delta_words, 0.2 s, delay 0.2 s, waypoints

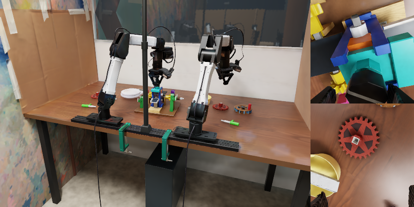R 413 370 1346, 11 97 21, 14 19 -97, 67. L 12 395 1366, -2 100 3, -57 2 -82, 48. Camera 575, 0 36 93, 100 0 0

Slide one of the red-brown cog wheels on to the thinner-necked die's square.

R away 1 ccw 1 open 1 L up 10 near 8 tipnear 2 ccw 2 tipright 1 open 1
